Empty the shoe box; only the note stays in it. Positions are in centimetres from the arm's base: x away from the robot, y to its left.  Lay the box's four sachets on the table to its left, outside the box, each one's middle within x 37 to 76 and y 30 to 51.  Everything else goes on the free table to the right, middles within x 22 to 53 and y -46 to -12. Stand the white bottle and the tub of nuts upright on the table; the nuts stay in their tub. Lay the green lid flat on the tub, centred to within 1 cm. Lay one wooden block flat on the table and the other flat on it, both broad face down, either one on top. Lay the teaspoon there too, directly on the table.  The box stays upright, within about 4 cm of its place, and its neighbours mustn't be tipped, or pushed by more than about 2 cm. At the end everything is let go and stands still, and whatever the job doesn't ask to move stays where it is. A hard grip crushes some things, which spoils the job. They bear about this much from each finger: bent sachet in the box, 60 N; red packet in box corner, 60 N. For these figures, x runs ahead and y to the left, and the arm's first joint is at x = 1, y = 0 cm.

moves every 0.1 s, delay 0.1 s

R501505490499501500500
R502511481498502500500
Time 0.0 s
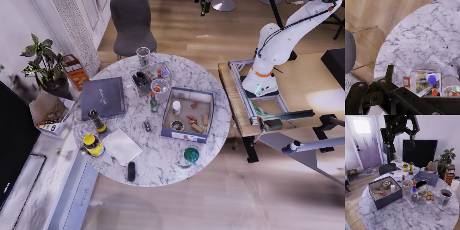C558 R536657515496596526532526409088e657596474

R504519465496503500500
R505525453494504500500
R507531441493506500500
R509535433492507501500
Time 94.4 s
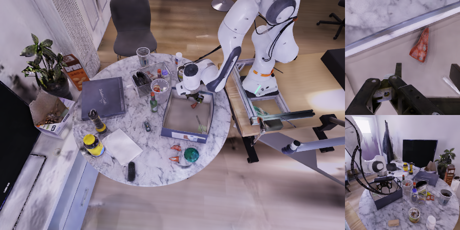C558 R534762443513597520584500445069e593605450

R500530505500499500484
R501540507500498500487
R501533506
R501530505
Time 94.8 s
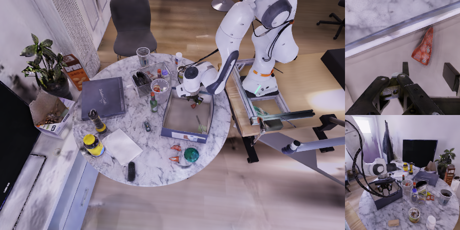C558 R534770444512597521584501446052e588609447

R500525504
R500523504
R500519504
R500517503
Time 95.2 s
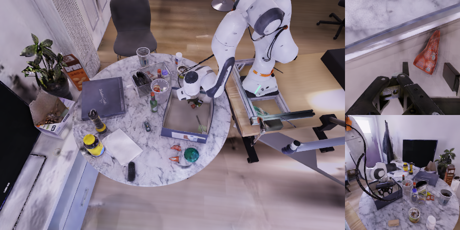C558 R535777446512597521584501446052e583614444

R500514502
R500511502
R500509501
R502506502
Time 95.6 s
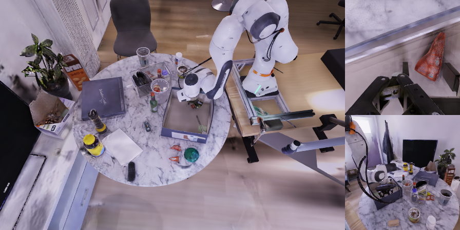C558 R535781446512597521584501447052e581616443

R505504502
R507502502
R506500502
R506499501
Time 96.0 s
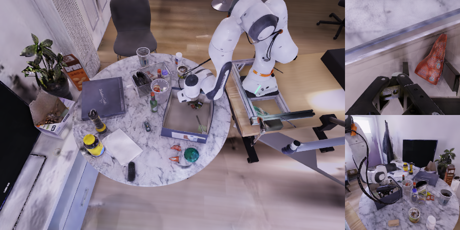C558 R536783447512597522585501447052e580618443

R506499501
R506499501
R506499501
R506499501
R506499501
R506499501
R506499501499500499460
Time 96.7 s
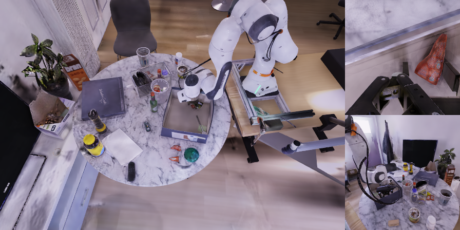C558 R536783447512597521585501447052e580618443

R506499501499500499460
R505499502499500499460
R502501504500501499461
R502499506500501499470
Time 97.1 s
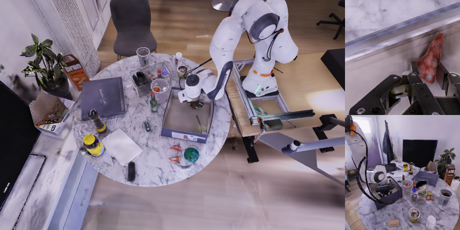C558 R537782445512597521585501447024e580617443

R500500500500500500500
R500500500500500500504
R500500501500500500505
R501502503501500499515
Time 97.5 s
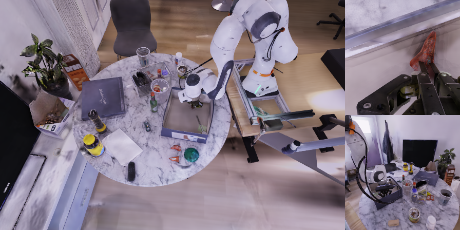C558 R536781445511597520585501447010e581616443

R502502503501500499513
R501501503
R500500502
R500500502
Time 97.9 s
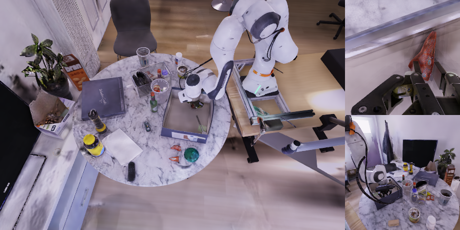C558 R537781445512597520585501447024e581616443

R500500502
R499490499500500500476
R498479496500500500476
R495462490501501500480
R494447484501501500489
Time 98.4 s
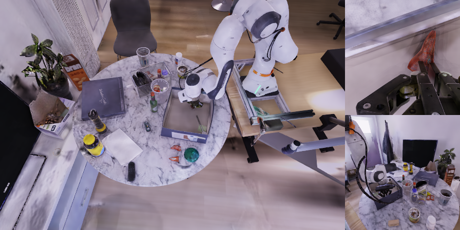C558 R536780444512597520585501447006e582615444

R488432472501511500500
R484422463501521500500
R478422453500534500500
R474426445499543500500
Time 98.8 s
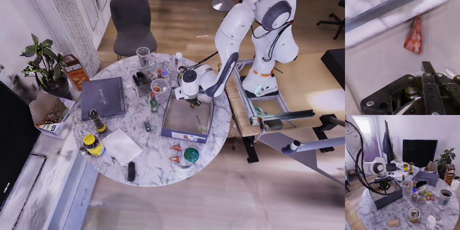C558 R530761435514597519575502434000e591607447

R471438440499549499500
R469450438499552499500
R467462437500553498500
R465470437500554498500
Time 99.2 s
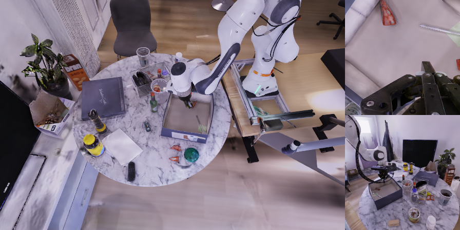C558 R521745419519598510539502408000e595605448

R463478437500554497500
R461482437500554497500
R460487436500554497500
R459490435501554497500
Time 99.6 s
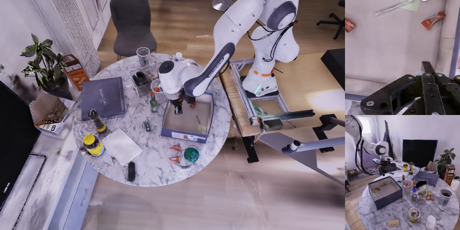C558 R510737402521598497483500401000e591609443

R458499432500554497500
R457506430500554497500
R457525432500553498500
R457541434500552498500
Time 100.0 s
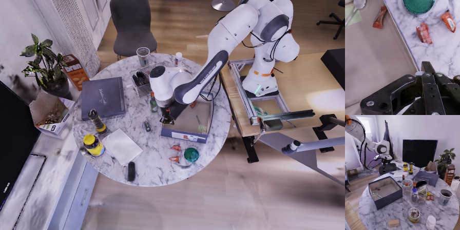C558 R499736383517597485433500426000e585617436

R462559444500547499500e473558464
R467571453500543500500
R475573465500530500500
R481570473499520500500
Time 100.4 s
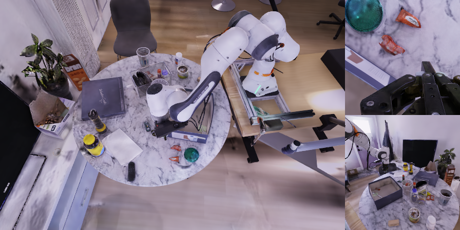C558 R489757369509598481405502468000e578633425

R485559479498511500500
R487550483497506500500
R489539485497503500500
R490531487497502500500
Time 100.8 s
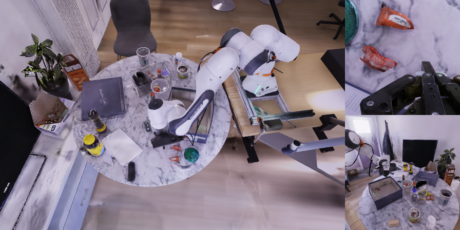C558 R488774367507598481403503475000e574645421

R491521487497502501500
R492514487496502501500
R494506487496502501500
R494501488496502500500
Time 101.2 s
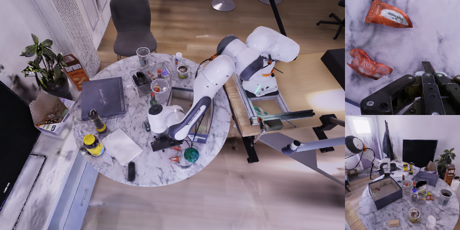C558 R487783366507598482403502476000e572652420

R495500489497501500500
R496500490497501500500
R497500491497501500500
R497500491497501500500
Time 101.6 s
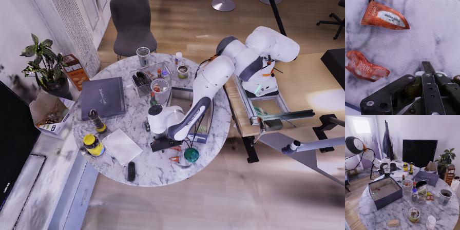C558 R486783366506598481403502476000e572653420

R498500491497501500500
R498500491497501500500
R498500492
R498500495
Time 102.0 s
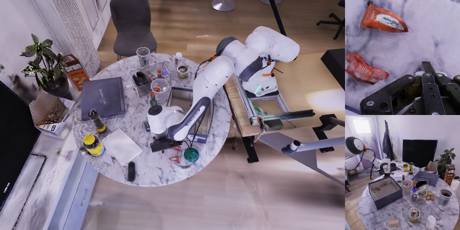C558 R486783364506598479403502477000e571653420

R498500497
hold
hold
hold
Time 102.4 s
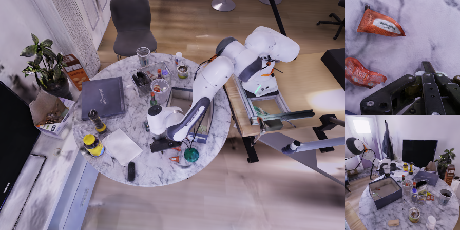C558 R486783363506597479403501478000e571654420

hold
hold
R500489503500500500540
R499479505500500500540
R499461510500500500540
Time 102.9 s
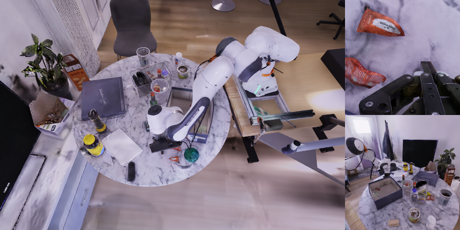C558 R485782363506597478403501477012e571653420

R499444514500500499538
R503425523501496499529
R510413532501492497520
R519407543501479497511
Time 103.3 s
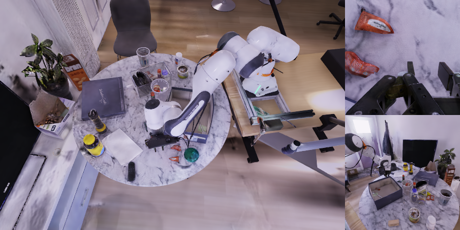C558 R480767365504597476403498475049e573645423

R527407552502468496500
R536418561502457496500
R543428566501452496500
R550447569501448496500
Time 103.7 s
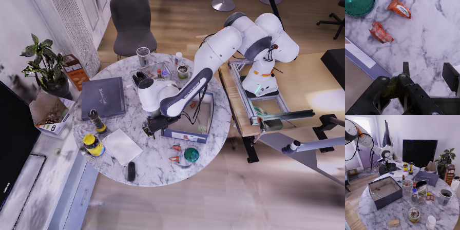C558 R483745375512597478416498446051e575631430

R555461569501447495500
R558476568501446495500
R560486566501446495500
R560495566502446495500
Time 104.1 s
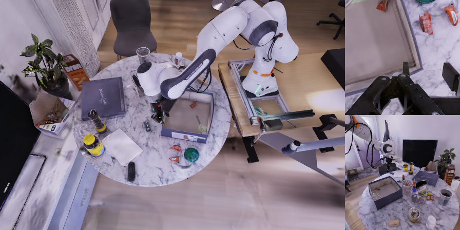C558 R492735393524596487456499410051e579620439

R561500565502446495500
R561504566502446495500
R561507566502446496500
R561514568502446497500
